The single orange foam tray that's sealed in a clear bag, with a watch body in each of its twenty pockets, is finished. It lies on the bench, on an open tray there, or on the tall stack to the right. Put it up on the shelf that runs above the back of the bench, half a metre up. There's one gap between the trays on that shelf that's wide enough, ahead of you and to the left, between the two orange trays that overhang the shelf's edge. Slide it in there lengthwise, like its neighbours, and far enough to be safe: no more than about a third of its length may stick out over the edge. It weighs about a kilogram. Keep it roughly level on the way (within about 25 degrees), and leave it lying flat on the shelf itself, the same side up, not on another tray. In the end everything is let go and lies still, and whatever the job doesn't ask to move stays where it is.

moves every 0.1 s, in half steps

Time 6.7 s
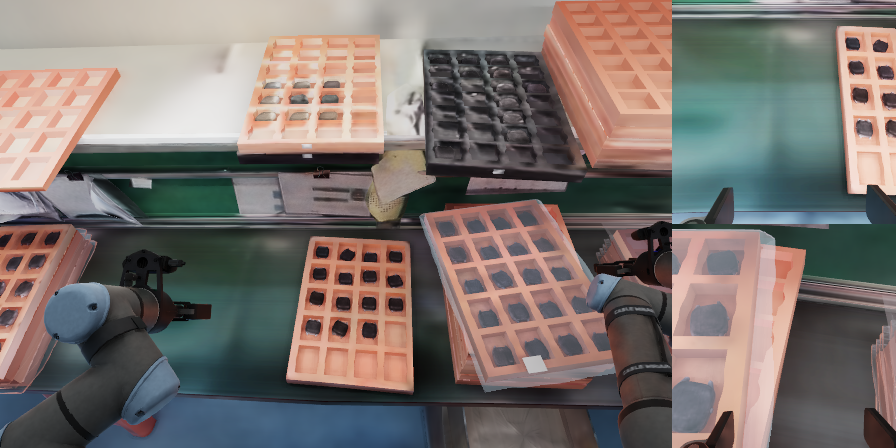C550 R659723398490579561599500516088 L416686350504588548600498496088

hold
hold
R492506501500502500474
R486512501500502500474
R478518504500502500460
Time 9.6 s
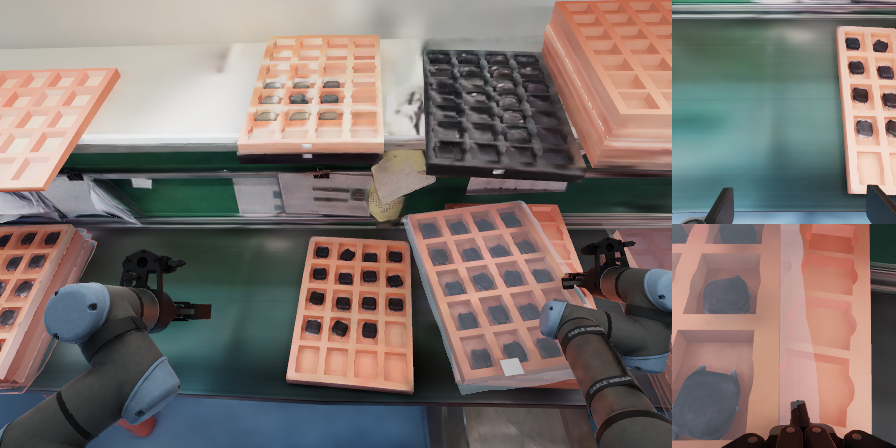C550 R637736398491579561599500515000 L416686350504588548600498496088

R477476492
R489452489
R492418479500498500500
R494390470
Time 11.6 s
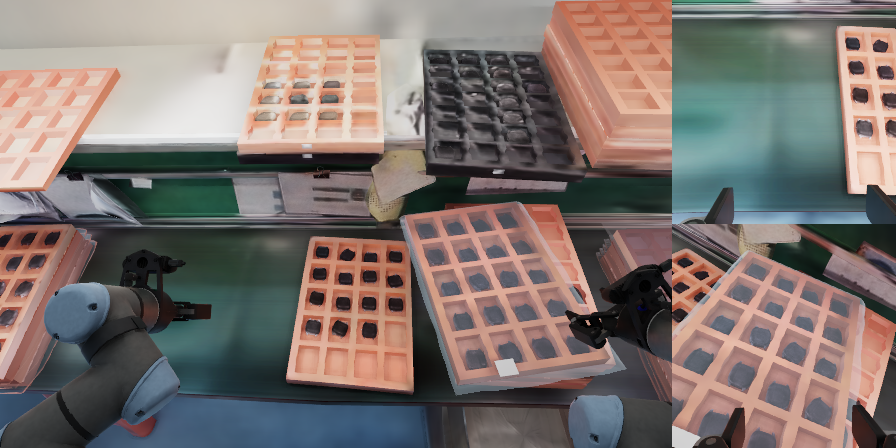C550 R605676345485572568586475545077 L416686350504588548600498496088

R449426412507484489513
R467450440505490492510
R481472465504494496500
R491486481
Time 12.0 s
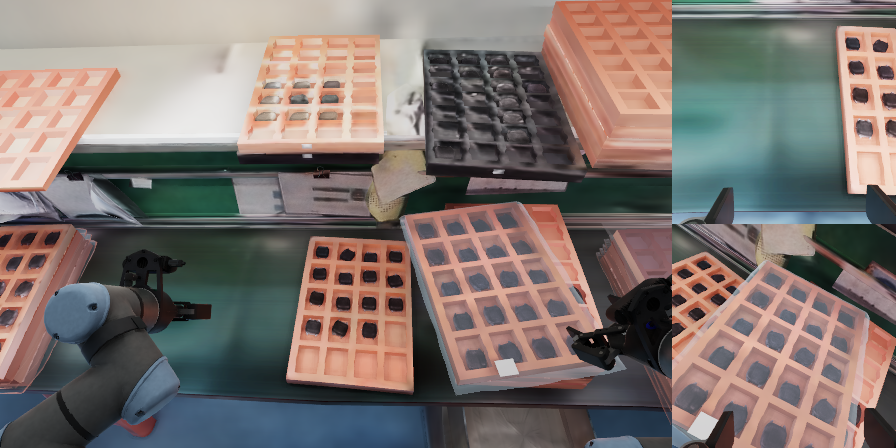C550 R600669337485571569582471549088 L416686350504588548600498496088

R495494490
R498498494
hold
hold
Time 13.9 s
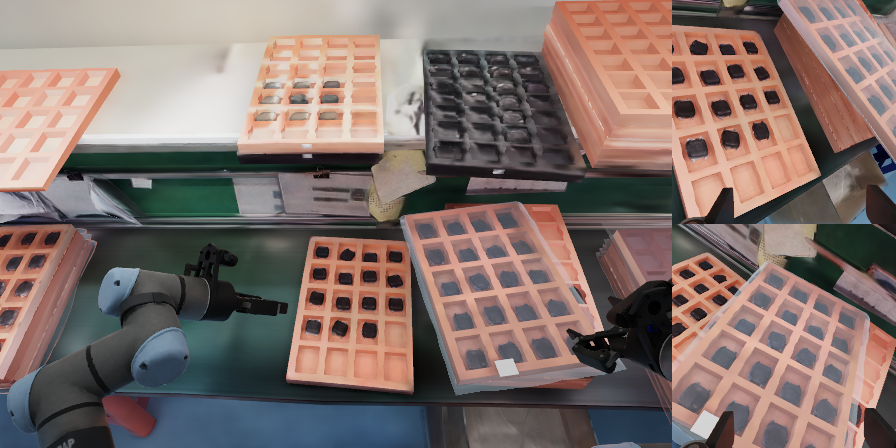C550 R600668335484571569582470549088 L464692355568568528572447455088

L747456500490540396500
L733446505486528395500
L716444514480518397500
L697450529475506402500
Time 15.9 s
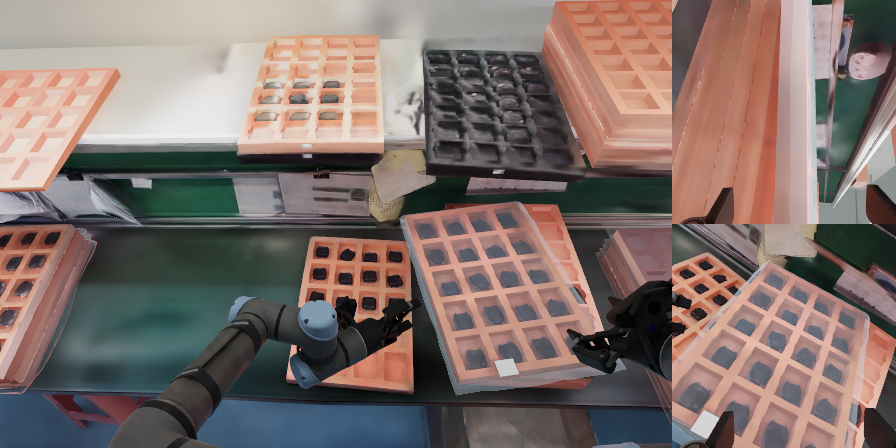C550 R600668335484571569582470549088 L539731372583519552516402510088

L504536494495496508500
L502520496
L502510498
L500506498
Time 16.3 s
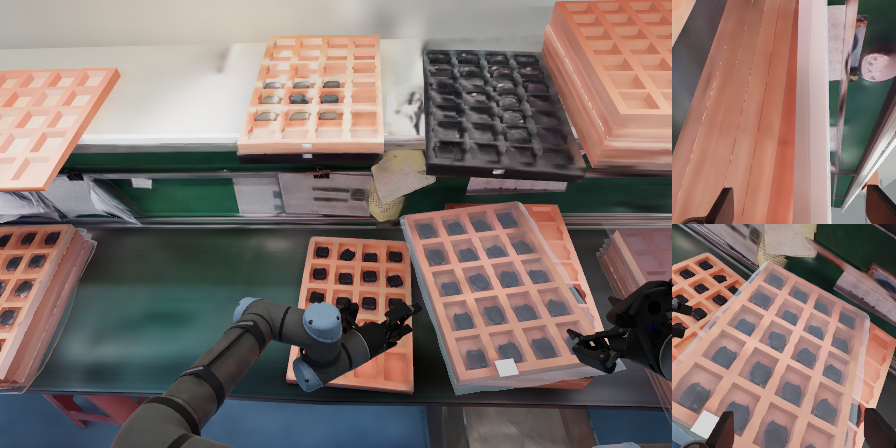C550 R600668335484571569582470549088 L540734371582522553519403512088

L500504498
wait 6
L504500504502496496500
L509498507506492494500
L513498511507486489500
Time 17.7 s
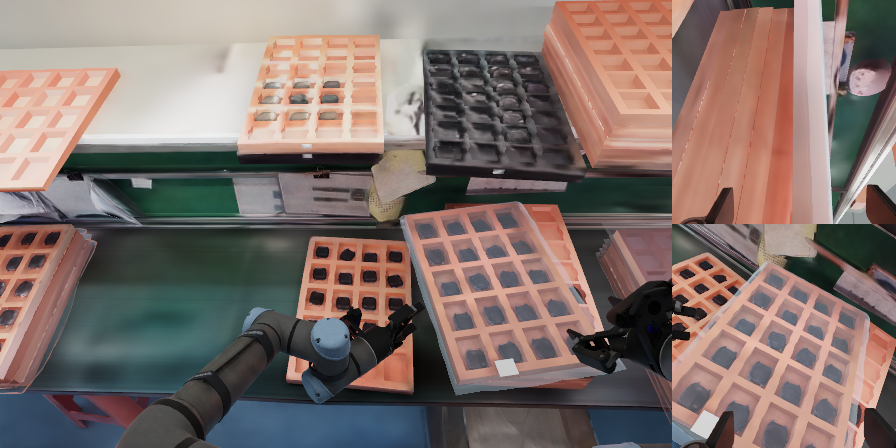C550 R600668335484571569582470549088 L542735373578515561513401509087

L517498515511480487490
L517498515511480487495
L517500515511480485500
L517500513511480485500
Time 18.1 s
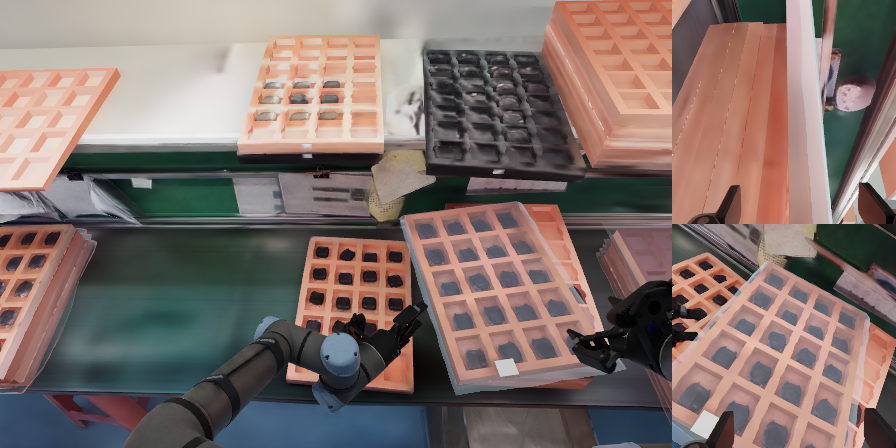C550 R600668335484571569582470549088 L544735375573508568507400505079

L515500513511480485500
L523500516509484489500
L529498518507486491500
L525498516506490494500
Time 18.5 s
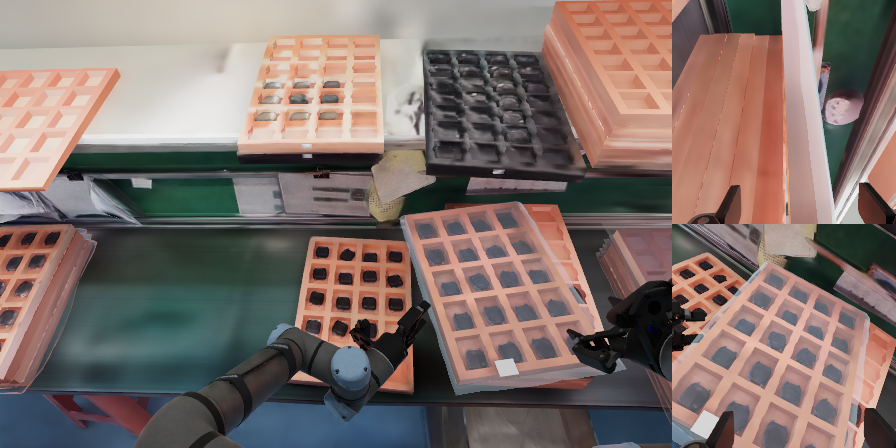C550 R600668335484571569582470549088 L546735376569503573502400502080

L529496518504494496500
L532496520
L536498521
L538498521
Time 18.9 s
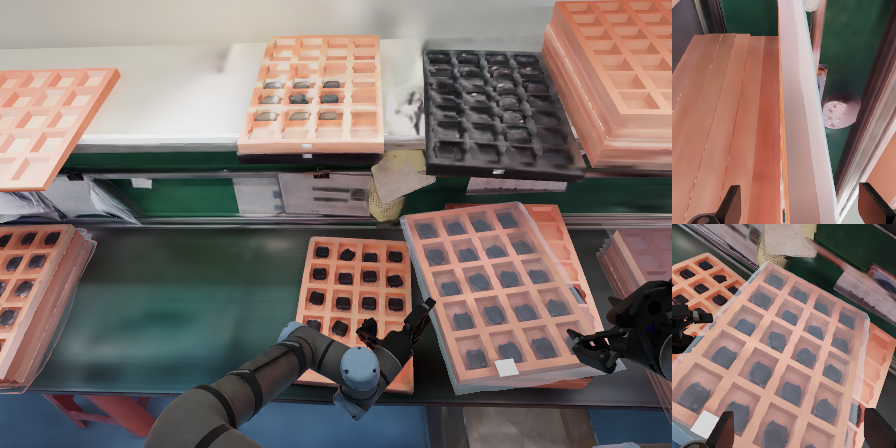C550 R600668335484571569582470549088 L549735378567501574500400500080

L540498523
L540498523
L540498521
L538498521
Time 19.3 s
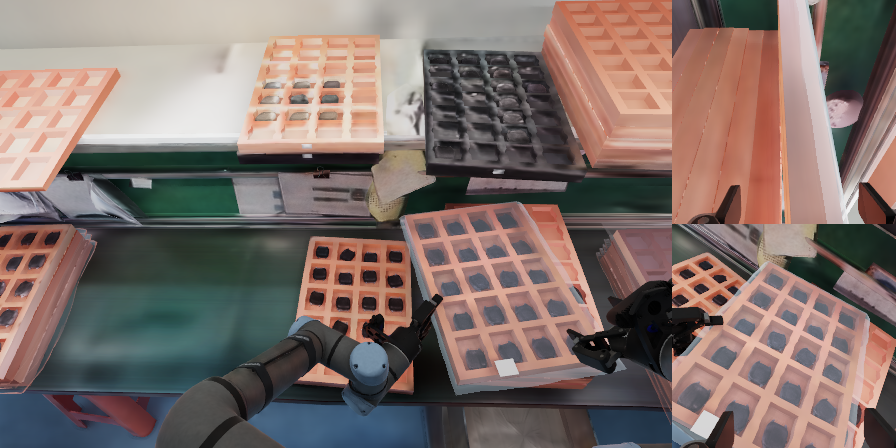C550 R600668335484571569582470549088 L554735381567500575500400500080

L529498516
L519498511
L513498507500500500460
L506496504500500500460
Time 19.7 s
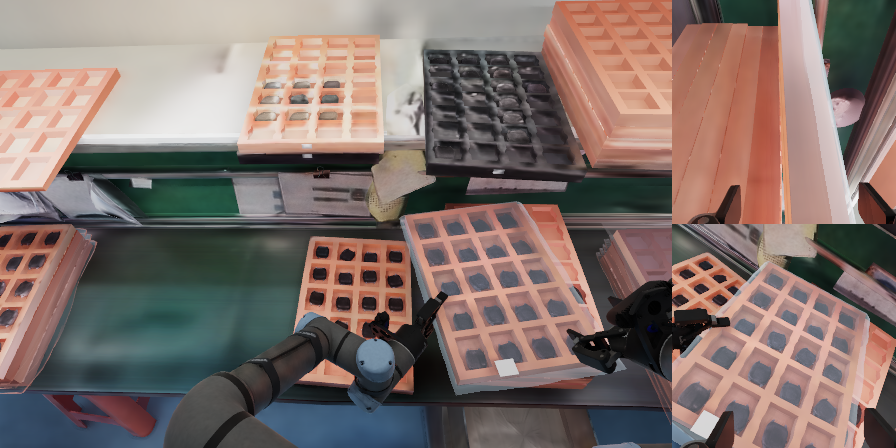C550 R600668335484571569582470549088 L557735382567500574500400500080

L504496504500500500460
L502494502
L500494502500500500460
L500494502500500500460
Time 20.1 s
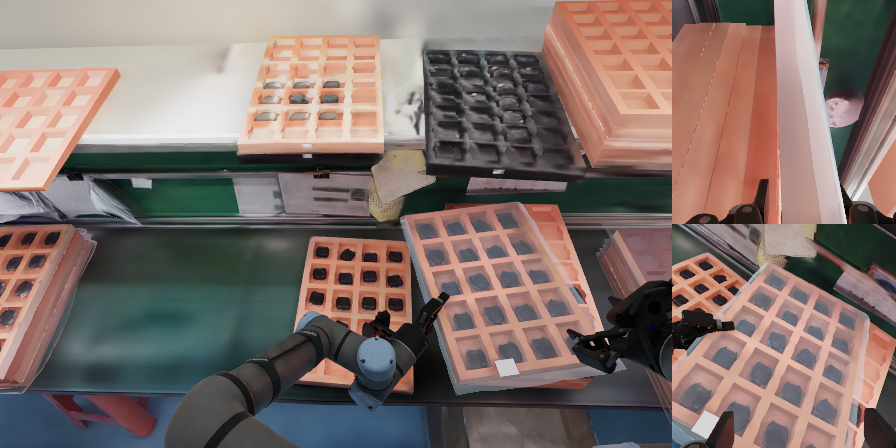C550 R600668335484571569582470549088 L558735383567500575500400500044

L498496498500500500460
L500494498500500500460
L500494500500500500460
L500492500500500500460
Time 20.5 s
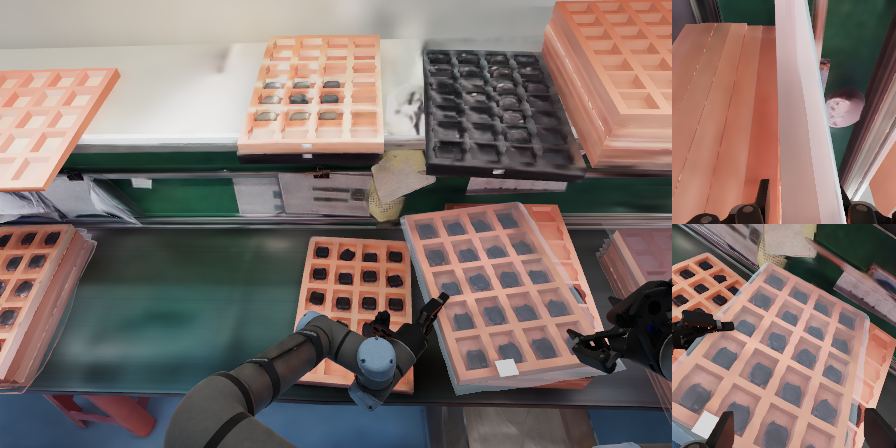C550 R600668335484571569582470549088 L557735383567501575501400501043

L498476498
L498458498
L498434496
L498414496
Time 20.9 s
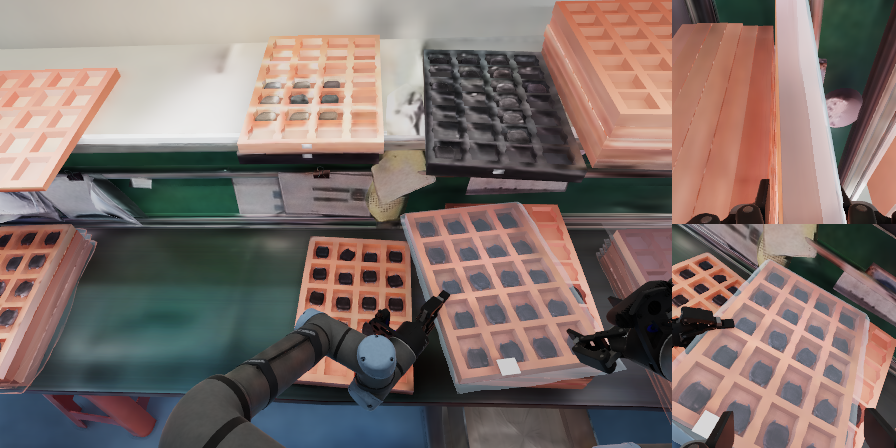C550 R600668335484571569582470549088 L557732382567501575501400501043

L489400485
L482390471
L466384446
L452384425
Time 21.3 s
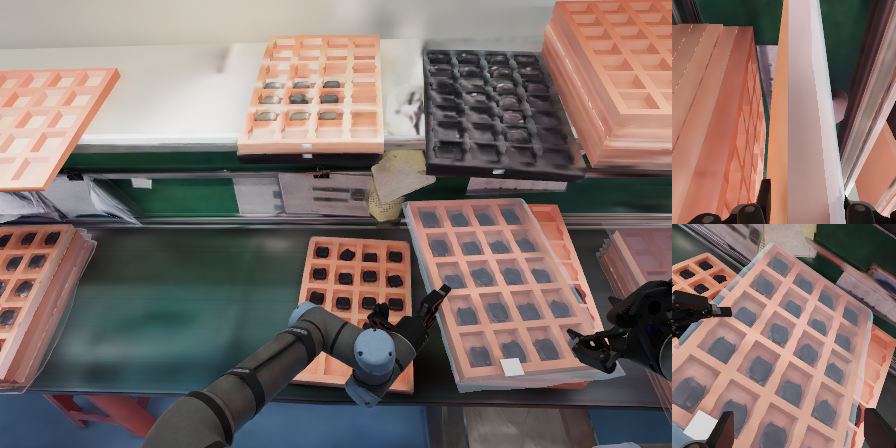C550 R600668335484571569582470549088 L555720379567502575501400501041

L448396418
L446410416
L459434437
L473456458
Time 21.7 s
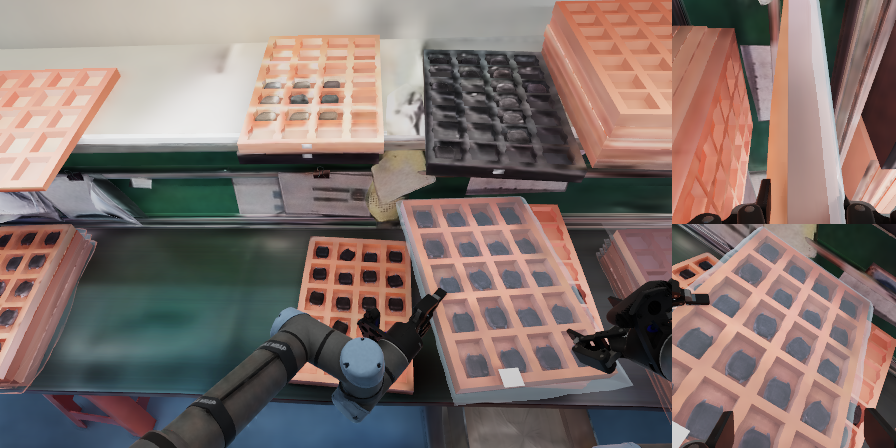C550 R600668335484571569582470549088 L550709370567501574501400501041

L484474475
L491484489
L496490494
L500496500
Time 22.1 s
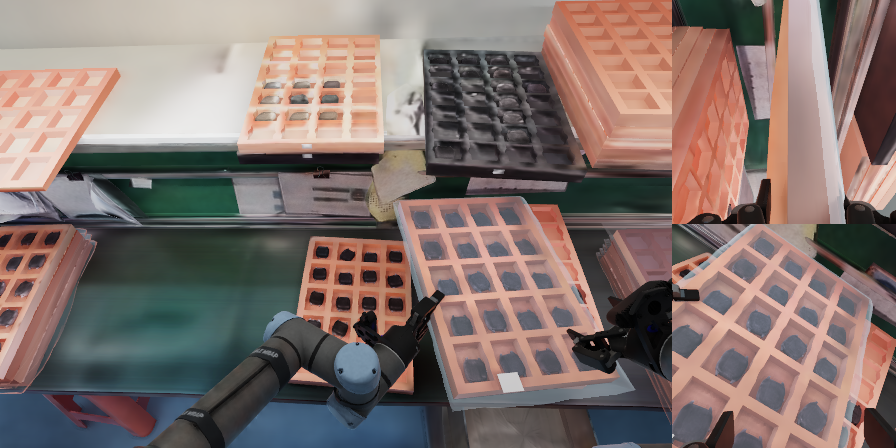C550 R600668335484571569582470549088 L548706367567501575501400501041

hold
L502502504
L502504506
L502504504
L502504504
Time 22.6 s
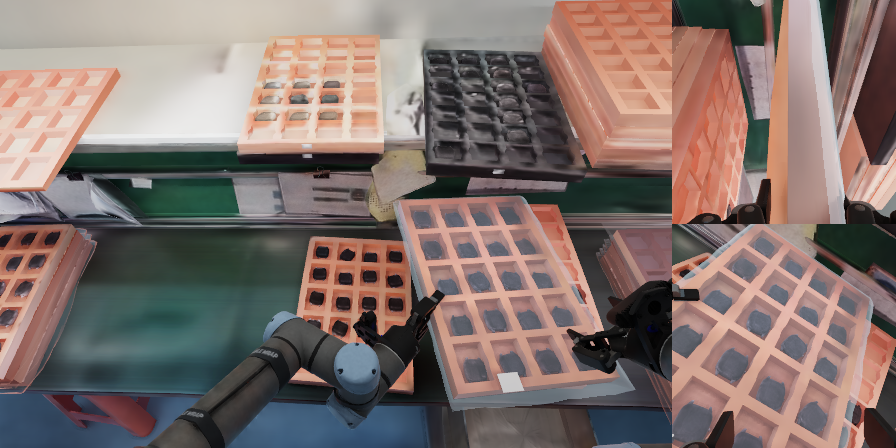C550 R600668335484571569582470549088 L548706367567501575500400500041

hold
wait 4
L496498502
L491500511
L478504524500502500490
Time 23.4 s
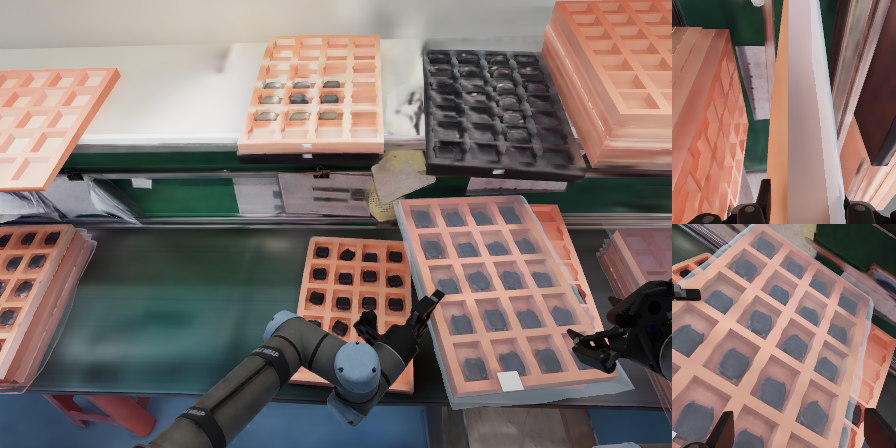C550 R600668335484571569582470549088 L548707368567501574500400500041

L463508539500504500490
L446514554500506500490
L427520568500508500490
L408526577500508500490
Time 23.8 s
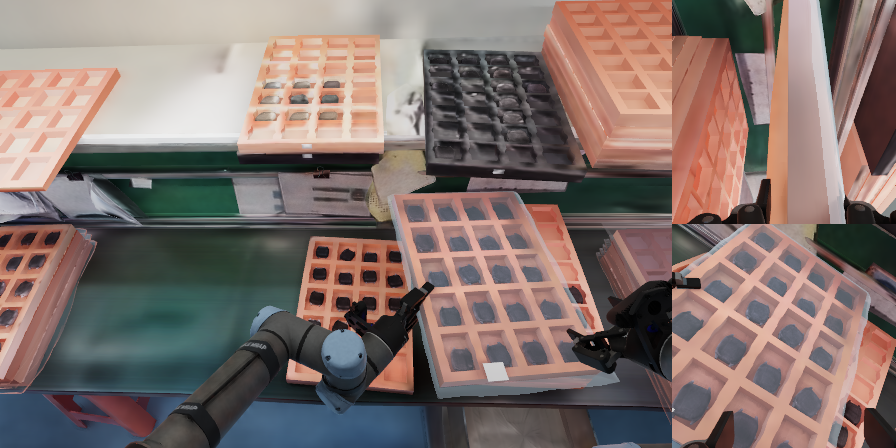C550 R600668335484571569582470549088 L542707374568500573500400500041

L388530583500510500490
L368532584500512500490
L348536582500512500490
L329538575500514500490
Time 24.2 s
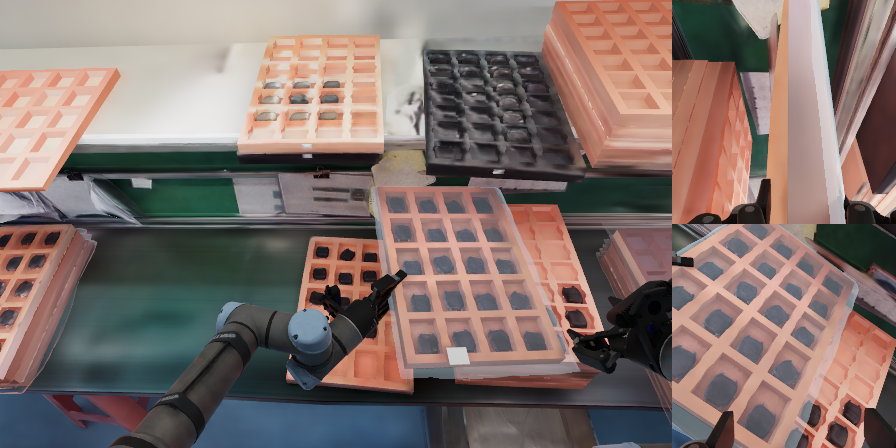C550 R600668335484571569582470549088 L527711385572500570500400500041

L312540564500514500490
L299542549498514500490
L288542532498516500490
L280542512498516500490
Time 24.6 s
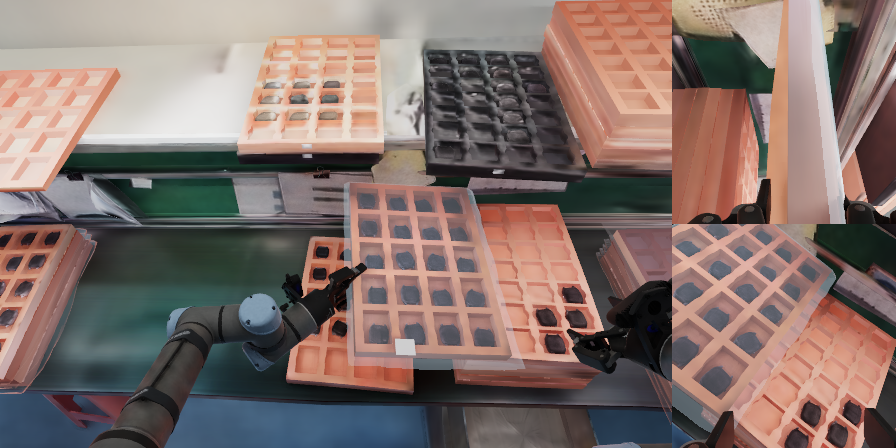C550 R600668335484571569582470549088 L504715392576500565500400500041

L275542493498516500490
L275542473498516500490
L280542452498516500490
L287542436498516500490
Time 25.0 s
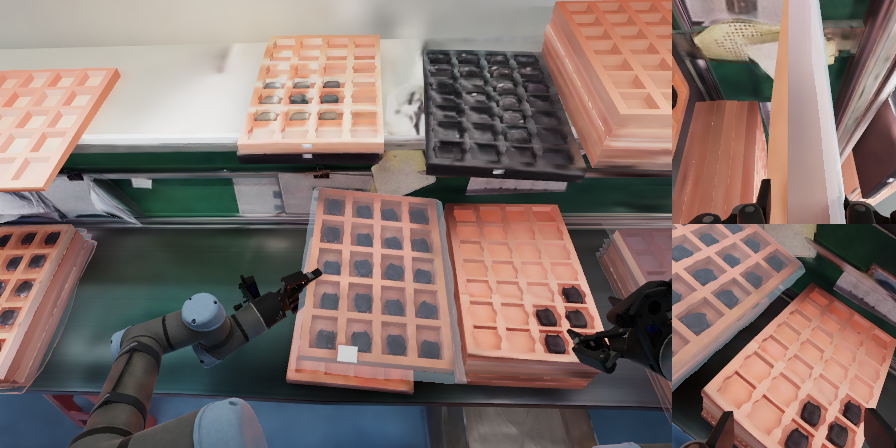C550 R600668335484571569582470549088 L480719391579500561500400500041

L298540421500514498490
L313536408498514498490
L328534401498514498490
L346532397498512498490
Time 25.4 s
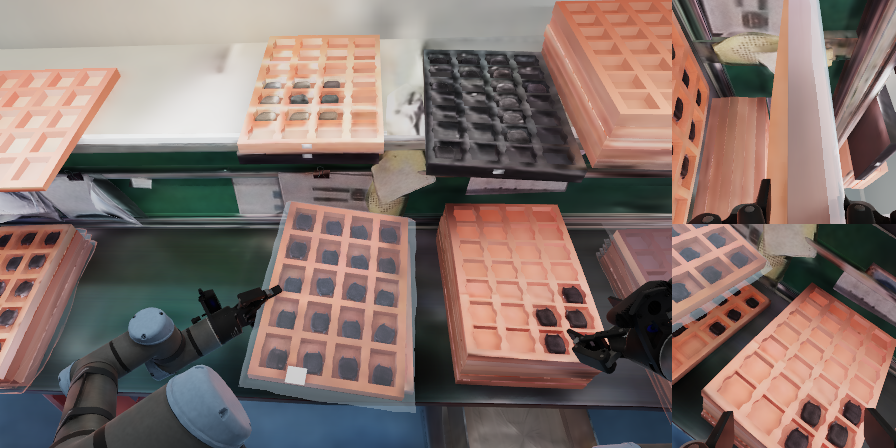C550 R600668335484571569582470549088 L453724381583500555500400499041

L366528398498512500490
L386526402498510500490
L407522413498508498490
L428518427498506498490
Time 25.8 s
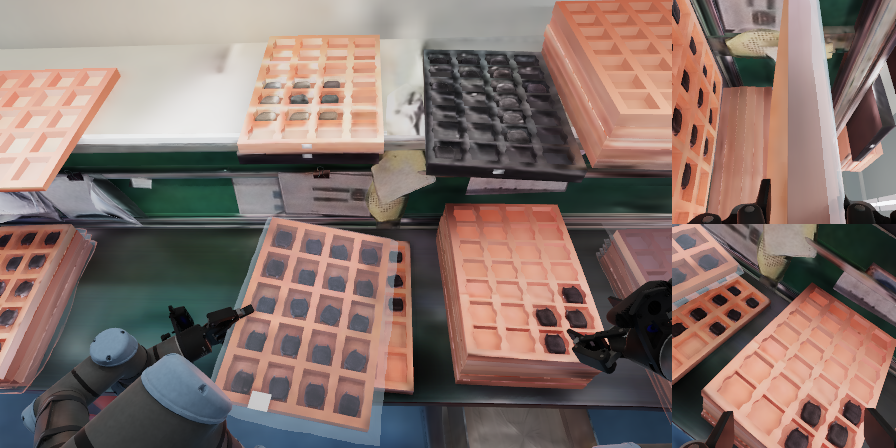C550 R600668335484571569582470549088 L438727370586501551501400499041

L452512445
L471508464
L484504479
L493502488
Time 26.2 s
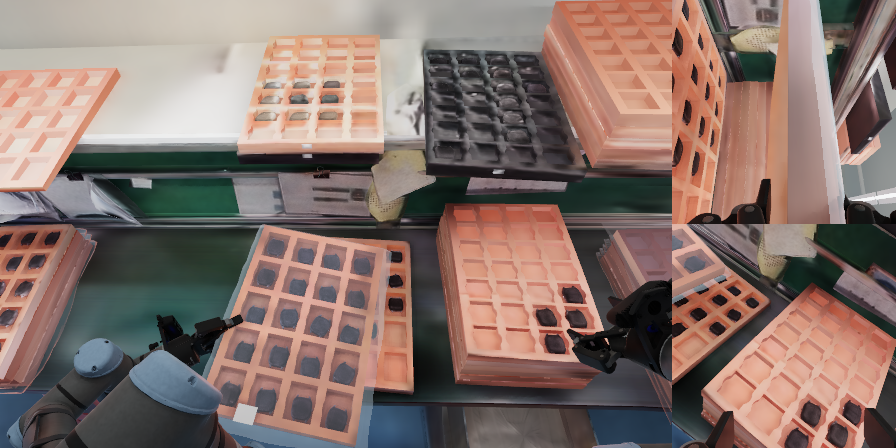C550 R600668335484571569582470549088 L433728365586501550501400500041

L500502494
L502502496
L502502496
L504500496
L502500498
hold
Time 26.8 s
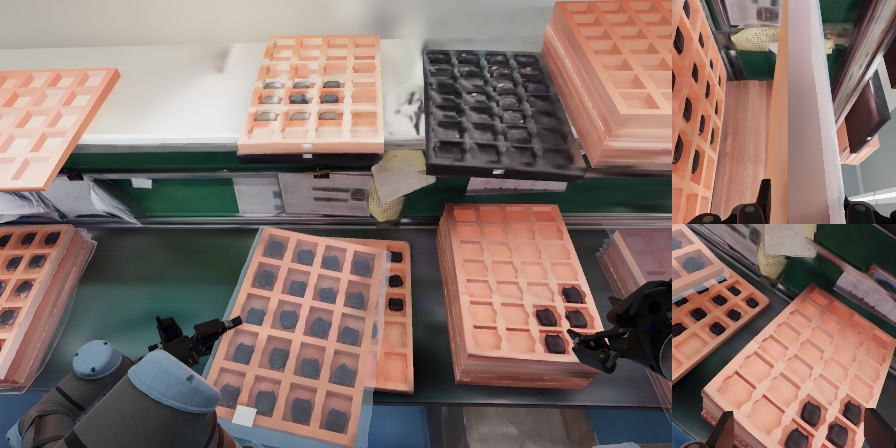C550 R600668335484571569582470549088 L433728364586500550500400500041

hold
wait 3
L490494503
L480488505
L469482508
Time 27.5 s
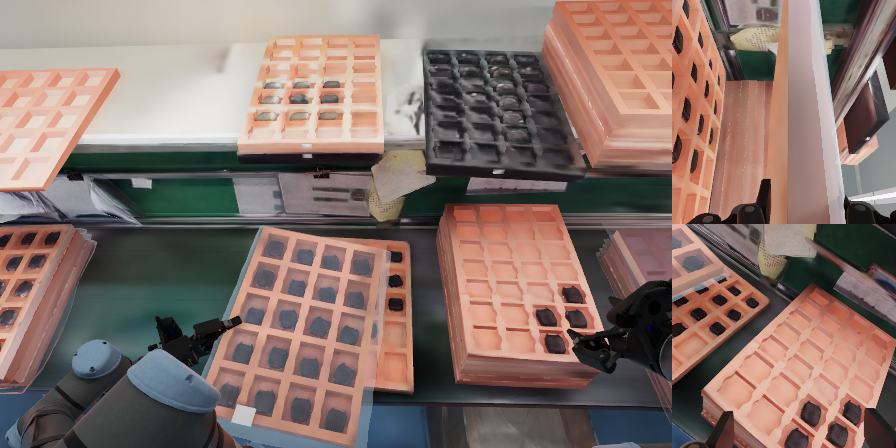C550 R600668335484571569582470549088 L433727364586500550500400500041

L463480511500498500490
L467482509
L467482509
L465480509
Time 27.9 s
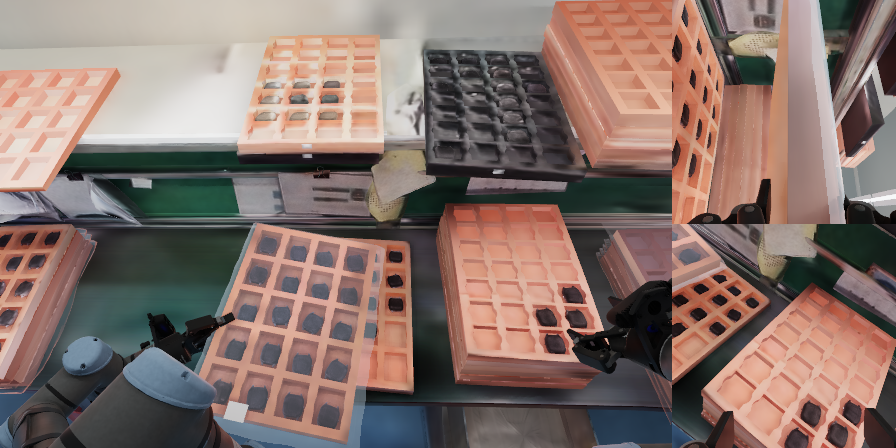C550 R600668335484571569582470549088 L429725365586500551500400500041

L463478509498498500490
L459476511
L457476511498496500490
L457476511
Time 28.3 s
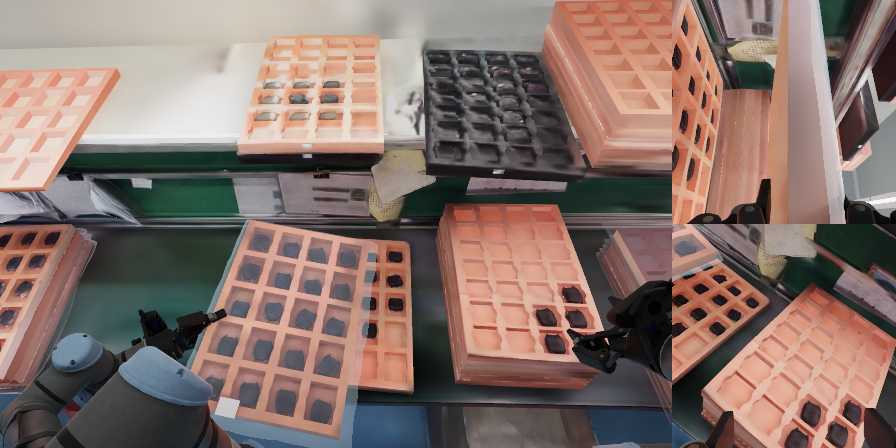C550 R600668335484571569582470549088 L425723366586500551500400501041

L457476511
L467482509
L467482509500498498490
L465480509
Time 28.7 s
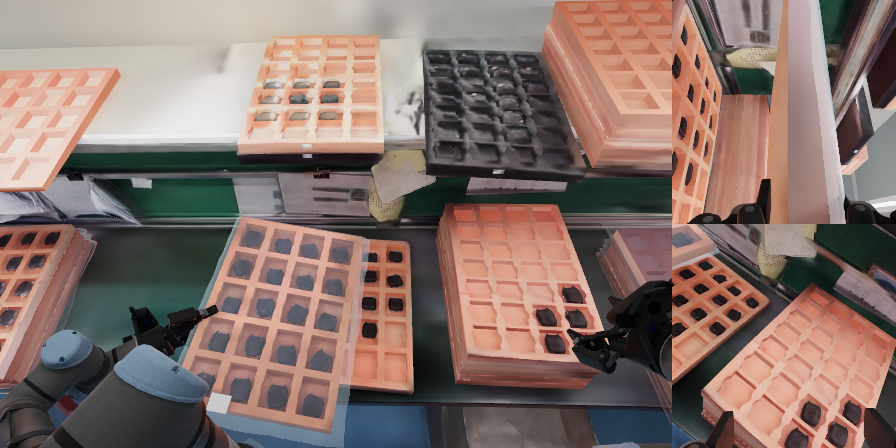C550 R600668335484571569582470549088 L420720368585500553499400501041

L461478509
L459476511500498500490
L457476511498496500490
L457476511
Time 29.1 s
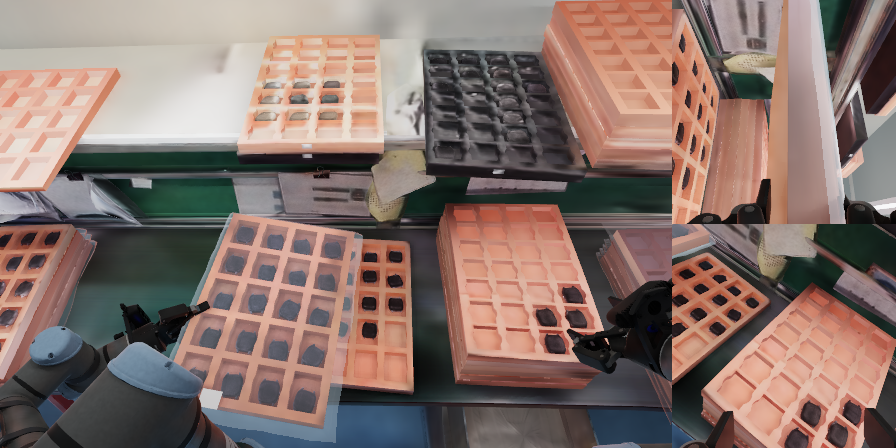C550 R600668335484571569582470549088 L415717369585500553499400502041

L457476511
L459478509
L459478509
L459476509500498498490
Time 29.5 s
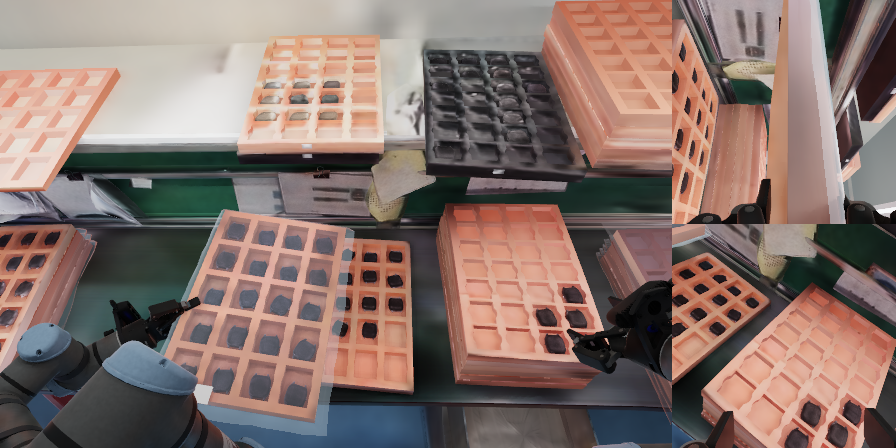C550 R600668335484571569582470549088 L410715370584500554499400502041

L459476511
L457476511500496498490
L457476511
L457476511
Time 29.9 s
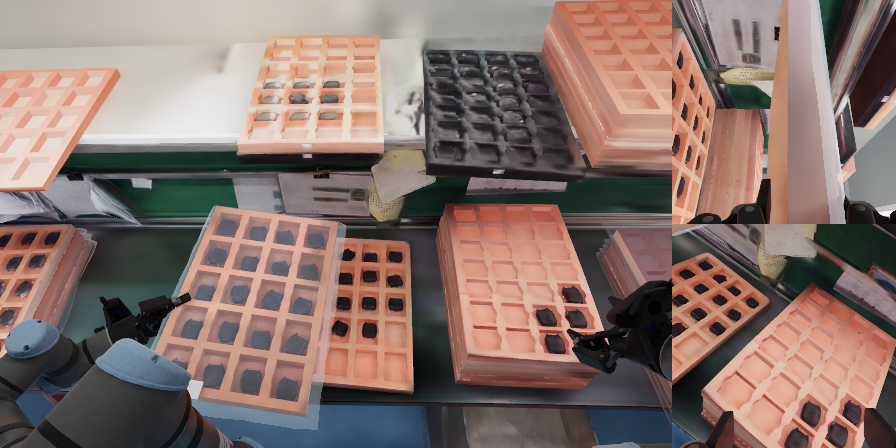C550 R600668335484571569582470549088 L405712371583499555498400502041

L457476511498496500490
L459476511
L459476509
L459476509
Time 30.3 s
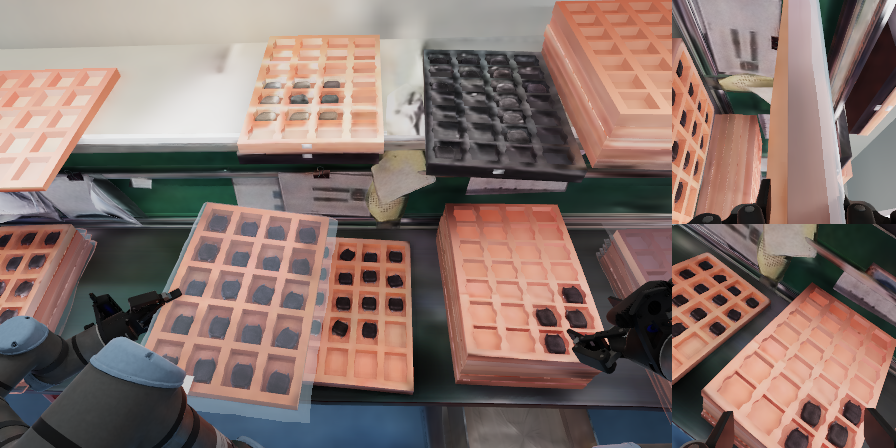C550 R600668335484571569582470549088 L400709373583500556498400503041

L459476509
L457476511498498500490
L457476511
L457476511498496500490
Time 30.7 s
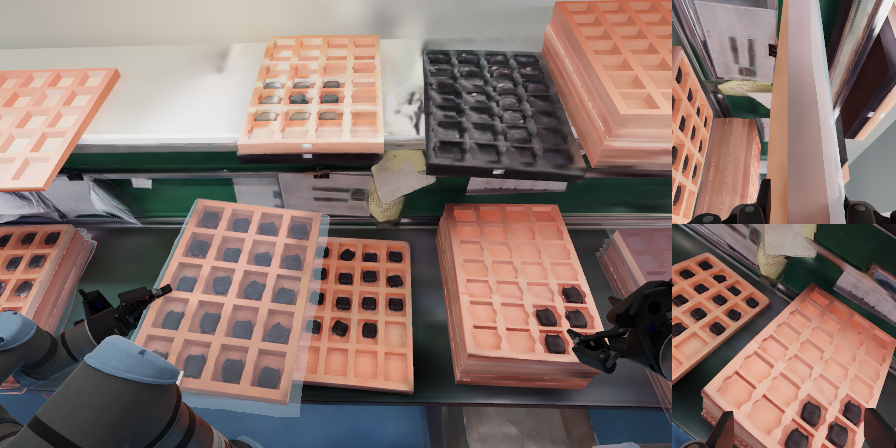C550 R600668335484571569582470549088 L395706374582500557498400503041

L457476511
L459476511
L459476511
L459476511500496498490
